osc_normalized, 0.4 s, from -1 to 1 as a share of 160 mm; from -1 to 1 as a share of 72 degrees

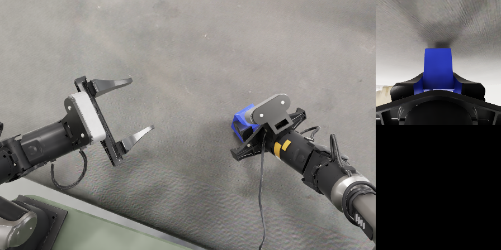R 347 -43 70, 47 62 -63, -79 61 0, 45. L 256 158 173, 77 -61 -20, 64 68 37, 86. Camera 8 -33 793, 37 13 -92, 34 -94 0

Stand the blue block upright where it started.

[0.004, 0.000, 0.002, 0.002, 0.002, 0.000, 1.00, -0.002, 0.001, -0.002, 0.000, -0.001, -0.002, -1.00]
